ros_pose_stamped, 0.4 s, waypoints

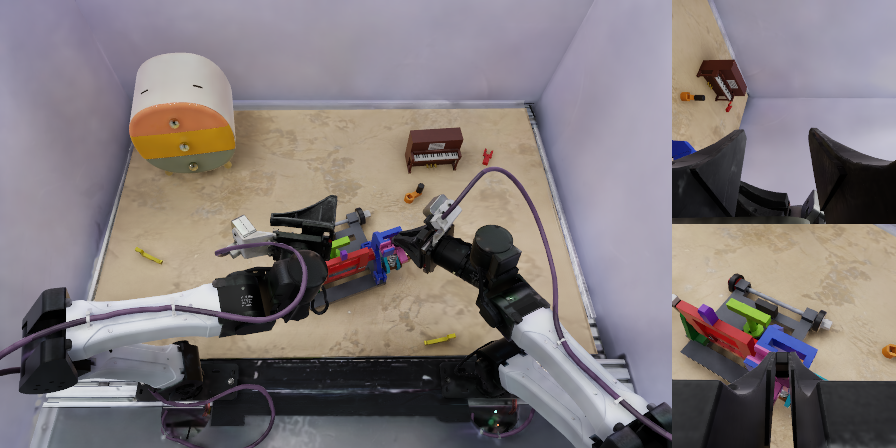R 237 -122 197, 64 74 -20, 76 -65 1, 11. L 232 24 302, 99 -9 -14, 13 -10 99, 52. Camera -162 13 966, 49 -1 -87, -1 -100 0
right_pose: {position: {x: 0.2372, y: -0.1224, z: 0.1966}, orientation: {x: -0.702, y: -0.327, z: -0.576, w: 0.261}}
right_gripper: {position: 0.0108}
left_pose: {position: {x: 0.2319, y: 0.0238, z: 0.3024}, orientation: {x: 0.579, y: 0.483, z: 0.466, w: 0.464}}
left_gripper: {position: 0.0522}

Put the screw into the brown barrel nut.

right_pose: {position: {x: 0.2375, y: -0.1225, z: 0.1955}, orientation: {x: -0.702, y: -0.325, z: -0.576, w: 0.264}}
right_gripper: {position: 0.0234}
left_pose: {position: {x: 0.2321, y: 0.0247, z: 0.3023}, orientation: {x: 0.582, y: 0.484, z: 0.462, w: 0.463}}
left_gripper: {position: 0.0529}
